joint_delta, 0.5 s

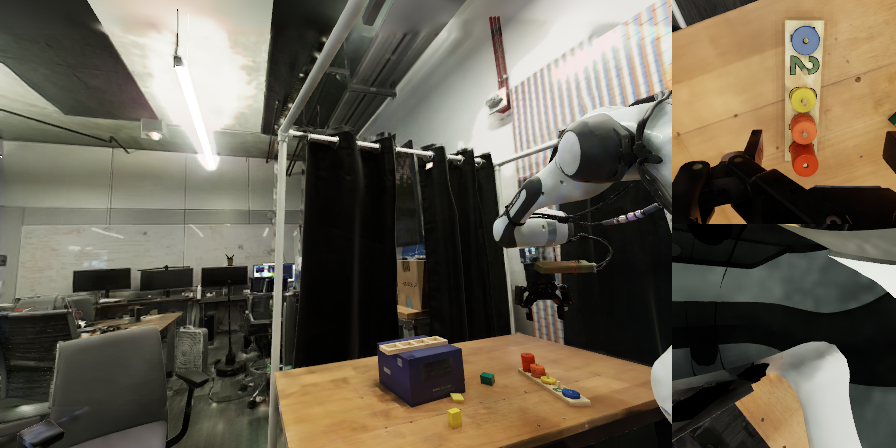R joints -24 5 -16 -111 2 116 -15, 444 -377 193, 0 0 -100, 45 89 0, 83. Camera -67 520 395, 90 -41 14, -41 -91 -4

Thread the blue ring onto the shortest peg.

R500496500495501502497500
